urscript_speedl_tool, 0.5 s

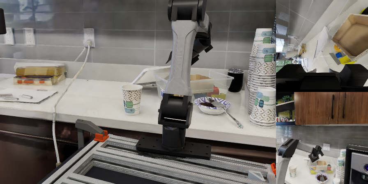R 144 194 1085, -41 55 73, 61 76 -24, 46. Camera 374, 0 27 96, 100 0 0

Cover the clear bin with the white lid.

speedl(in_tool([-0.060, -0.002, 0.069, 0.10, -0.01, 0.65]), a=5)
rq_move(94)
